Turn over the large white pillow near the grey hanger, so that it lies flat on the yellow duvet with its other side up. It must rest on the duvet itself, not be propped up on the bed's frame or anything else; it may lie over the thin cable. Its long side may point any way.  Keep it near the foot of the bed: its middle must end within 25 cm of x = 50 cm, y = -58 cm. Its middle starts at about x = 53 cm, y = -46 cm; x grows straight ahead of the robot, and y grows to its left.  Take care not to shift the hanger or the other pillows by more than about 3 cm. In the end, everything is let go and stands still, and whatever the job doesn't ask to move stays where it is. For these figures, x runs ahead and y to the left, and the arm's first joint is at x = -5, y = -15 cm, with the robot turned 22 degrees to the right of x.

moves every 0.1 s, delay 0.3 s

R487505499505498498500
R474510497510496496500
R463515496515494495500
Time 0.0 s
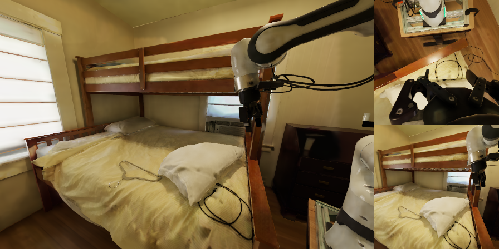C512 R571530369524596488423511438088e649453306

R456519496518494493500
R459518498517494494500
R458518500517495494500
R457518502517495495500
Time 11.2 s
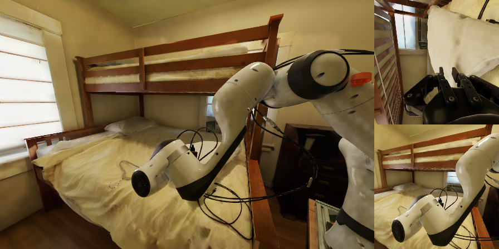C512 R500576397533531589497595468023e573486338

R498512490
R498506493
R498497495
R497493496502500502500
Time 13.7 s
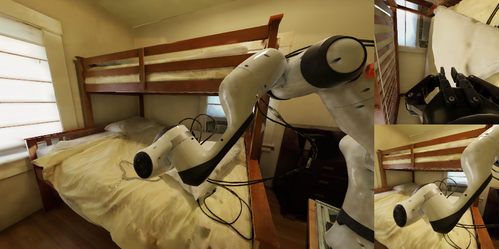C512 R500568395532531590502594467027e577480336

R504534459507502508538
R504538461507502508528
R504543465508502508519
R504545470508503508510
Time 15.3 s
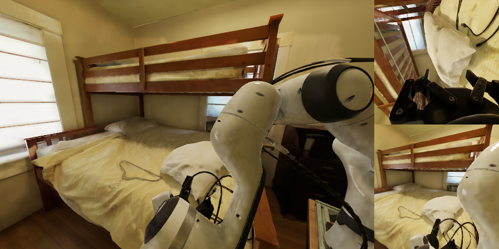C512 R504594367526513596478597492088e564499323

R496514499
R495511499
R495509499
R495508499
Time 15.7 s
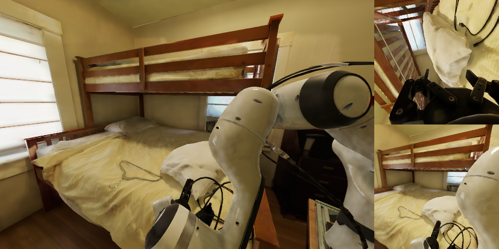C512 R504597367525512596476597495088e563501322

R496508499
R496508499
R497508499
R498506500
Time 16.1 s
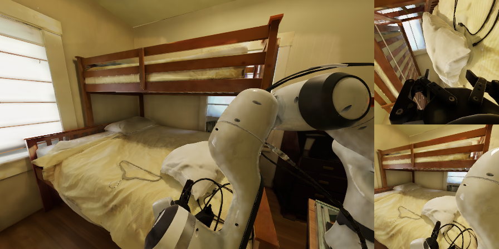C512 R504598367525512596475597495088e562502322

R498503500
R499501500
hold
hold
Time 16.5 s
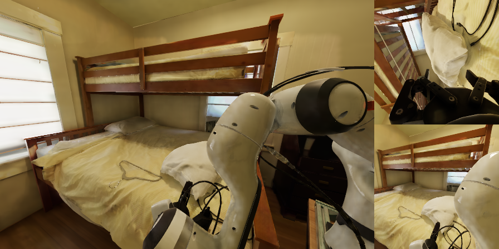C512 R503600367526511596475597495088e561504322

hold
hold
hold
hold
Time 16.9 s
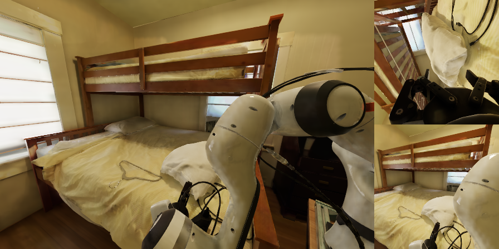C512 R502600367526511596475597496088e561505322

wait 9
R504508511
R507518522
R507518523
R506522530
R505523531
R505523530
R503520522
R502517519
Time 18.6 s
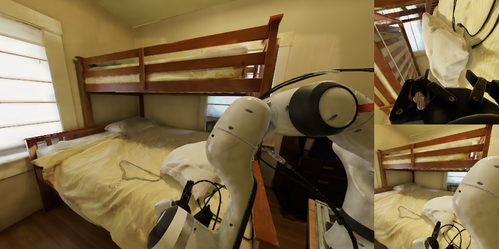C512 R505603372527510596477597496088e561506324

R501514516499498502500
R501513516499498503500
R501513515499499503500
R501512515
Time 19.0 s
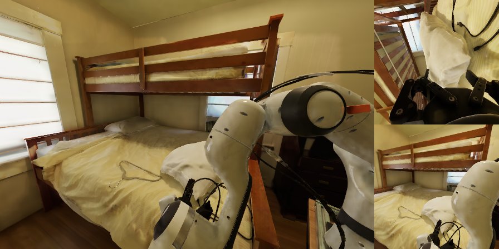C512 R507605379527510596478597496088e561506327

R501511514
R501511514
R501511514
R500510512
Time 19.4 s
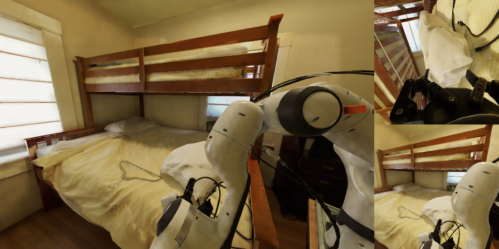C512 R508607382527510596477597497088e561506328

R499510509
R499509506
R498509504
R498508504
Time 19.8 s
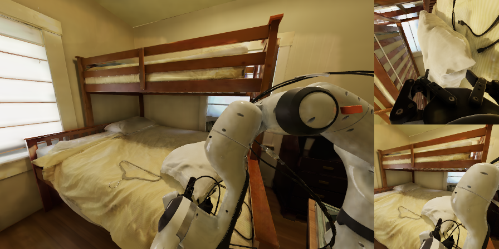C512 R508607385527510596477597497088e561506329

R498508504
R499507504
R500505503
R500503502
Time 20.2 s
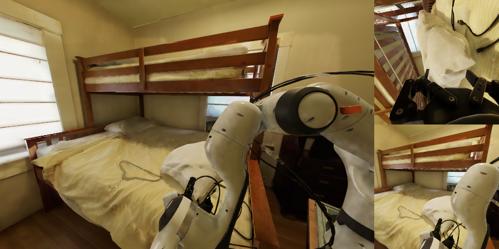C512 R508608385527510596476597496088e561506330

hold
hold
hold
hold
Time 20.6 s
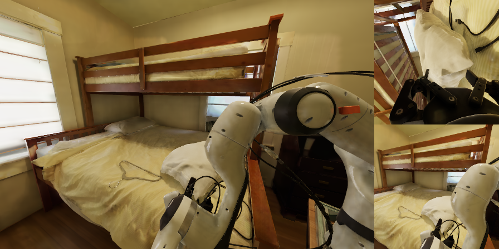C512 R508609386526511596475597495088e561506330

R499500499500500499460
R499500499500500499460
R499500499500500499460
R499500499500500500460
R499500499500500500460
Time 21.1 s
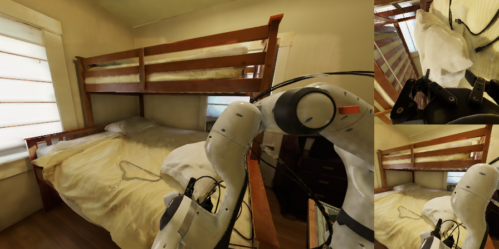C512 R508609386526511596475597495080e561506330

R499499500501500500460
R500499500501500499460
R500498501501500500463
R500498501501500500467
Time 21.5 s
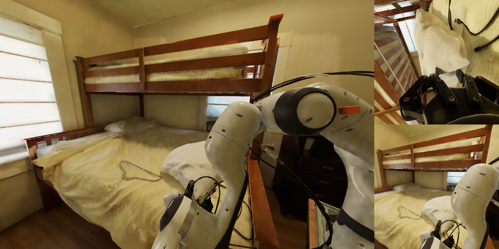C512 R508610386525512596475597495042e561506330

R500498501501500500467
R500498501501500500467
R500498501
R500498501
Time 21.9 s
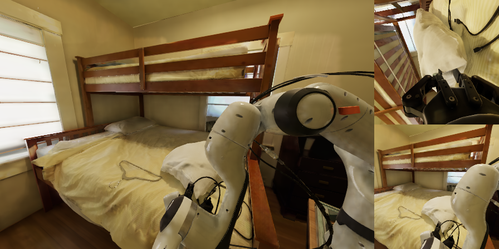C512 R508610386525512596475597495034e561507330

R500498501
R500498501
R500498501
R500498501
R500498501
R500498500
R500498500
R500498500
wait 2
R499486502497500498490
R498475505493500497490
R497458510490500494490
R499445514487500492490
R503435519484499489490
R508429521481498487490
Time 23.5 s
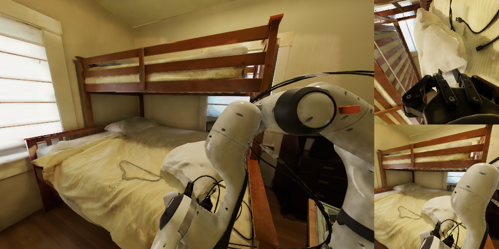C512 R507608387525512596475597495034e562505330

R512448514484498489490
R514469506488499493490
R514489498492499495490
R512501493494499496490
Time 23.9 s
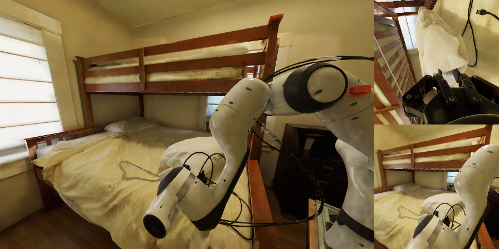C512 R503590394526519595483598485033e568493333

R510505493494499497490
R507503493494499497490
R505501494494499498490
R502501495494500499490
